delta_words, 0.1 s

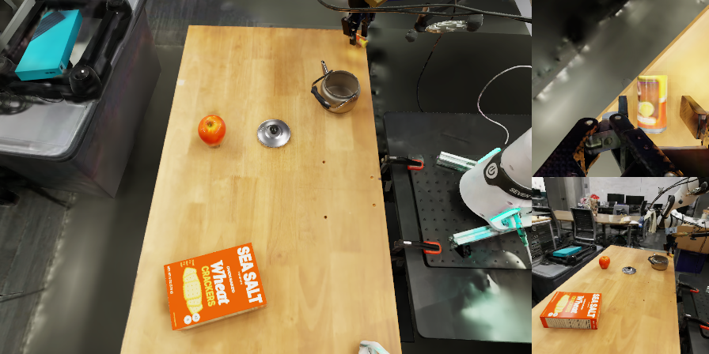R 300 788 897, 18 96 -20, -74 0 -67, 49. Camera 809, 0 90 45, 100 0 0

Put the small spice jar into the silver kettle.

R right 2 down 3 near 3 tipaway 0 open 1
